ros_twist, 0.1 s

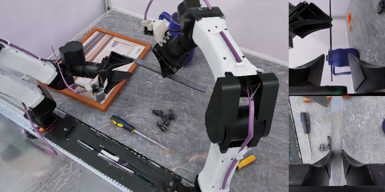R 278 -30 198, 1 57 -82, 100 -4 -2, 24. L 247 91 173, 34 -94 -4, -6 2 -100, 58. Camera -205 -227 716, 54 31 -78, 50 -87 0

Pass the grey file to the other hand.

right_twist: {linear: {x: -0.006, y: 0.002, z: 0.013}, angular: {x: 0.06, y: 0.02, z: 0.01}}
right_gripper: {position: 0.000}
left_twist: {linear: {x: 0.006, y: -0.018, z: -0.008}, angular: {x: 0.04, y: 0.03, z: -0.06}}
left_gripper: {position: 0.058}
